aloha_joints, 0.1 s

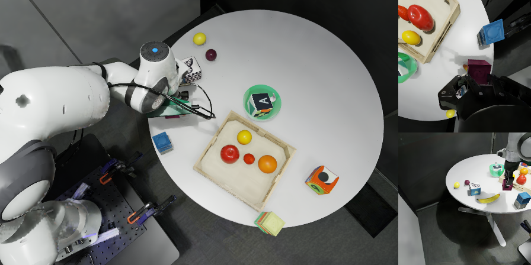R joints -7 13 20 -136 -10 147 -35, 496 113 153, 0 -2 -100, -83 56 -1, 45. Camera 340 -255 1063, 18 24 -95, 78 -63 -1
[-0.125, 0.229, 0.343, -2.365, -0.176, 2.565, -0.607, 0.51]

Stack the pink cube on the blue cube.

[-0.186, 0.076, 0.384, -2.505, -0.045, 2.571, -0.846, 0.05]
